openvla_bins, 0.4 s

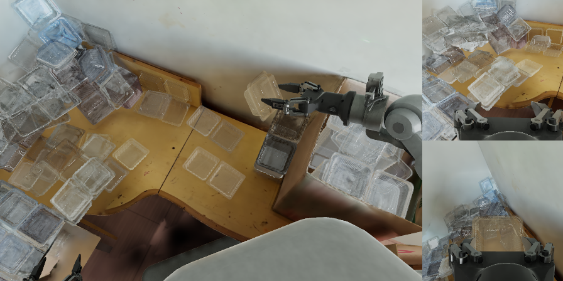R 150 -118 769, -82 -24 51, 56 -51 66, 84. L -387 306 806, -7 -50 86, 100 -9 3, 89. Camera 1080, 0 -43 -90

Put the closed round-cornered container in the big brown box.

167 127 102 159 148 108 236 128 128 128 128 128 128 255
